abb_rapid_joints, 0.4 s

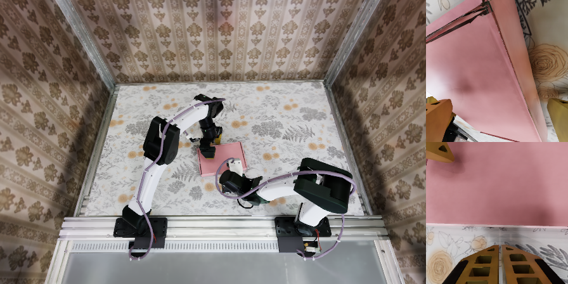R joints 66 92 29 11 23 51, 196 -28 14, 58 34 -74, 21 -94 -27, 0. L joints -33 138 116 -78 22 -109, 323 21 37, -35 -21 -91, 92 -24 -29, 92. Camera -169 0 946, 50 3 -86, 0 -100 -3
T_ROB_R: MoveAbsJ [66.2,92.4,28.9,10.5,23.0,50.7], vmax, fine, tool0;
T_ROB_R: g_MoveTo 0.0;
T_ROB_L: MoveAbsJ [-33.0,137.9,115.9,-78.0,21.7,-109.0], vmax, fine, tool0;
T_ROB_L: g_MoveTo 91.6;

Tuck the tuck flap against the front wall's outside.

T_ROB_R: MoveAbsJ [63.0,93.7,31.5,13.7,21.7,49.8], vmax, fine, tool0;
T_ROB_L: MoveAbsJ [-33.5,136.6,113.4,-76.5,21.6,-109.7], vmax, fine, tool0;
